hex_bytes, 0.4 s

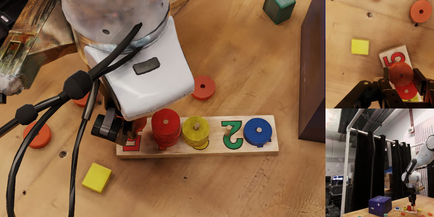R -38 509 247, 0 100 0, 34 0 94, 36. Camera 581, 0 89 45, 100 0 0

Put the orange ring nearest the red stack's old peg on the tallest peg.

7F47FB884800800800FF6
